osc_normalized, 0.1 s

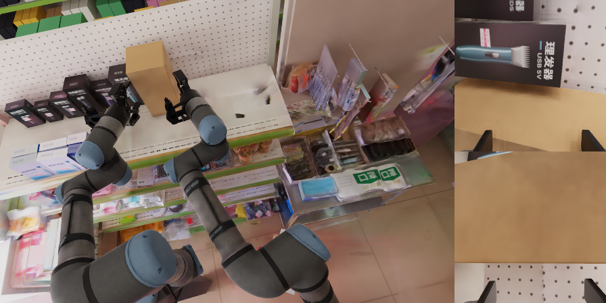R 664 470 160, 56 79 -25, 20 16 97, 88. L 565 601 163, 94 26 -24, 20 16 97, 88. Camera 190 -21 868, 37 26 -89, 43 -90 -9

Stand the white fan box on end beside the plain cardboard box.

[-0.015, -0.031, -0.004, -0.010, 0.016, 0.011, -1.00, -0.024, -0.026, -0.003, -0.010, 0.017, 0.005, -1.00]
